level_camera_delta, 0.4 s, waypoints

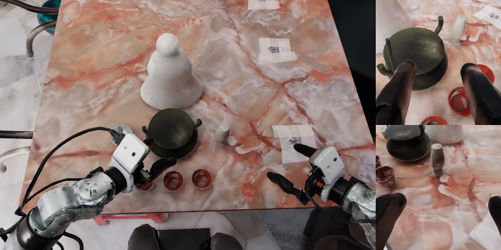R 209 603 187, -63 43 65, 72 1 69, 75. L -60 594 206, 59 52 62, 73 -2 -68, 47. Camera 1059, 0 91 41, 100 0 0

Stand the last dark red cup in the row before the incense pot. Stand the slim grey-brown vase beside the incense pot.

R500500500500500500501 L469495497498500502503
